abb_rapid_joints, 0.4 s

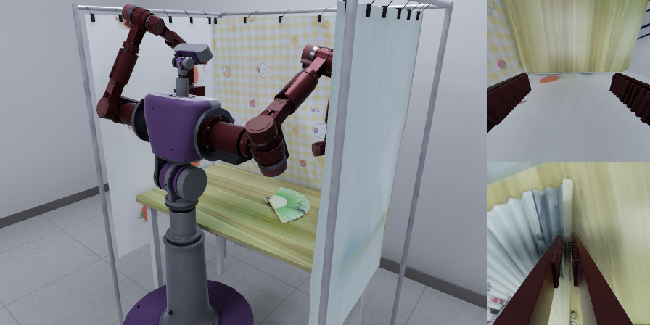R joints 33 89 -75 -96 -47 -37 -27, 442 -444 27, -6 -23 -97, -97 24 0, 9. L joints 106 -106 -71 -98 157 67 111, 378 372 322, 0 -1 -100, -100 -2 0, 92. Camera -810 -966 741, 72 60 -34, 64 -77 0
T_ROB_R: MoveAbsJ [32.7,89.0,-75.4,-96.1,-47.4,-37.2,-27.2], vmax, fine, tool0;
T_ROB_R: g_MoveTo 9.1;
T_ROB_L: MoveAbsJ [106.0,-105.6,-71.0,-97.9,156.5,67.3,111.3], vmax, fine, tool0;
T_ROB_L: g_MoveTo 92.0;

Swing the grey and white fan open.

T_ROB_R: MoveAbsJ [33.7,88.8,-75.2,-96.7,-47.1,-37.6,-27.6], vmax, fine, tool0;
T_ROB_R: g_MoveTo 4.2;
